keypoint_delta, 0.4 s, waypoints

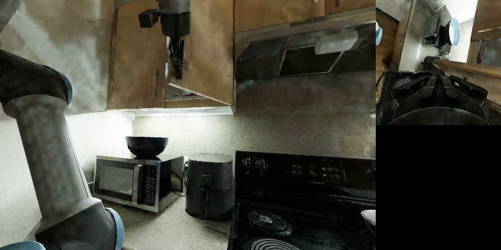R -36 -198 461, 4 67 75, 3 -75 66, 2. Camera 420, 0 -7 100, 100 -4 0

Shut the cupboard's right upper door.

R448502555502495504501501498
